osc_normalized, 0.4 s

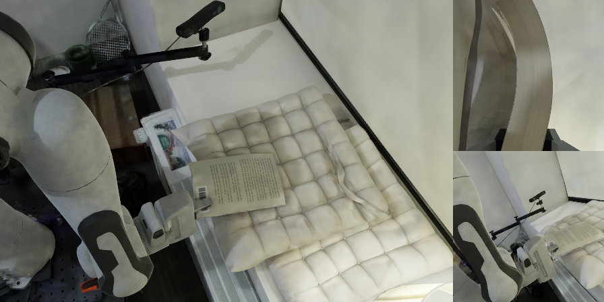R 452 -36 126, 97 25 -4, 5 -2 100, 20. Camera 419 -383 938, 12 51 -85, 97 -23 0

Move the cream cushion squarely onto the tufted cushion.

[0.000, 0.002, -0.001, 0.001, 0.006, 0.003, -0.20]
